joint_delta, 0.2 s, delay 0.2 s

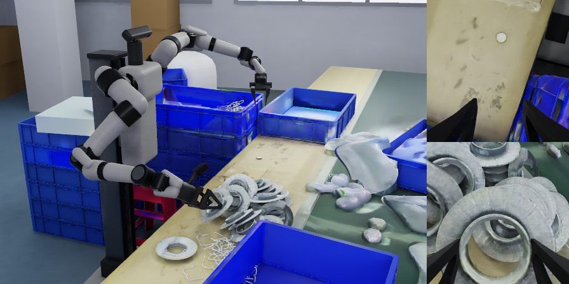R joints 30 45 37 -123 12 8 -57, 442 -344 75, 70 49 -52, 69 -64 34, 69. L joints -52 93 -51 -93 29 -5 -73, 387 427 214, 13 -41 -90, -97 -25 -2, 44. Camera 921 -1651 801, -32 88 -34, 94 35 0

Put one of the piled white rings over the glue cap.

R478550524319530716464488 L506509525569541455437501
